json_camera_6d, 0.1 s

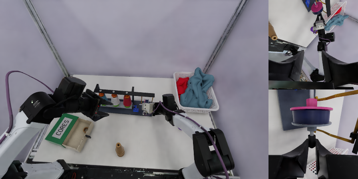R 141 107 885, -47 -8 88, 5 -100 -6, 17. L -118 82 580, 47 9 88, 38 -92 -11, 47. Camera 849, 0 -63 -77
{"right": {"position": [0.141, 0.107, 0.885], "rotation": [-0.880, -0.011, -0.475, 0.047, -0.997, -0.063], "gripper": 0.017}, "left": {"position": [-0.118, 0.082, 0.580], "rotation": [-0.793, -0.389, 0.469, 0.385, -0.917, -0.109], "gripper": 0.047}}

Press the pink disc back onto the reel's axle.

{"right": {"position": [0.144, 0.085, 0.889], "rotation": [-0.872, -0.012, -0.489, 0.072, -0.992, -0.105], "gripper": 0.000}, "left": {"position": [-0.118, 0.082, 0.580], "rotation": [-0.793, -0.388, 0.470, 0.386, -0.916, -0.107], "gripper": 0.048}}
